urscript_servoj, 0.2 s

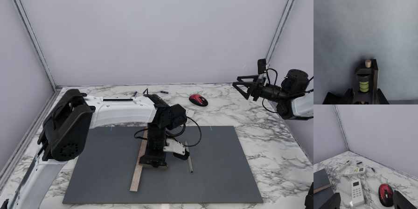R joints -5 108 49 59 -59 12, 453 -301 211, 60 80 1, 78 -59 -19, 67. L joints -57 132 107 -68 2 42, 224 33 37, -6 3 -100, -99 16 6, 29. Camera -186 36 656, 76 -2 -65, -3 -100 -1
servoj([-0.0925, 1.8814, 0.8627, 1.0292, -1.0282, 0.2053]) # right
rq_move(74) # right
servoj([-1.0005, 2.3010, 1.8633, -1.1952, 0.0421, 0.7263]) # left
rq_move(178) # left

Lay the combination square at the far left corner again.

rq_move(72) # right
servoj([-0.8810, 2.1899, 1.8402, -1.2273, 0.0098, 0.8349]) # left
rq_move(255) # left
